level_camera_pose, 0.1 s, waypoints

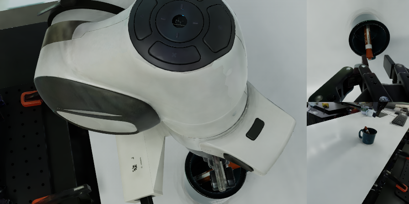R 91 561 182, 22 98 5, -16 -1 99, 31. Camera 763, 0 91 42, 100 0 0
R523640295522598505484499599031

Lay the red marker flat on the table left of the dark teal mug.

R526644294524597505482499598031
